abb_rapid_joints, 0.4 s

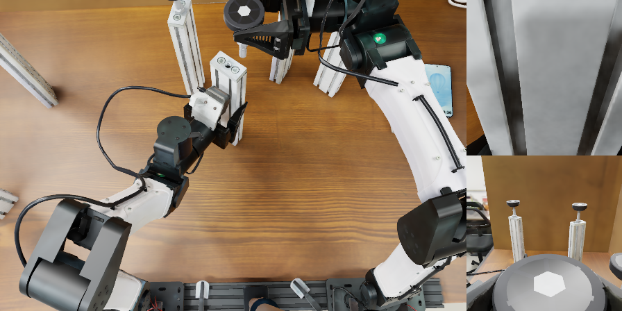R joints 15 105 101 1 -78 -2, 390 23 435, -5 100 -1, 100 5 -1, 57. L joints -23 93 32 49 13 2, 391 41 176, 79 -58 -19, -59 -81 1, 61. Camera 28 32 911, 31 1 -95, -2 -100 -2
T_ROB_R: MoveAbsJ [14.7,104.7,100.7,0.7,-78.3,-1.9], vmax, fine, tool0;
T_ROB_R: g_MoveTo 56.9;
T_ROB_L: MoveAbsJ [-23.0,92.6,31.8,48.8,13.0,2.3], vmax, fine, tool0;
T_ROB_L: g_MoveTo 60.9;

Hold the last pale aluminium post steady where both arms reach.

T_ROB_R: MoveAbsJ [17.2,108.9,99.8,7.8,-80.4,0.2], vmax, fine, tool0;
T_ROB_R: g_MoveTo 43.7;
T_ROB_L: MoveAbsJ [-23.0,92.6,31.8,48.9,12.9,2.2], vmax, fine, tool0;
T_ROB_L: g_MoveTo 44.4;
